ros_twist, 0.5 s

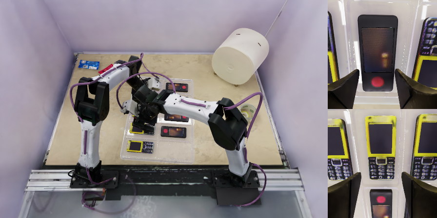R 241 89 68, 1 48 -88, 99 -10 -5, 66. L 422 118 25, -2 -46 -89, -100 3 1, 58. Camera -111 11 859, 48 -1 -88, 0 -100 1

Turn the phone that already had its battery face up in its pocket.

right_twist: {linear: {x: 0.069, y: -0.187, z: 0.071}, angular: {x: 0.71, y: 0.95, z: -0.68}}
right_gripper: {position: 0.087}
left_twist: {linear: {x: -0.001, y: 0.001, z: 0.090}, angular: {x: 0.00, y: -0.01, z: -0.01}}
left_gripper: {position: 0.041}
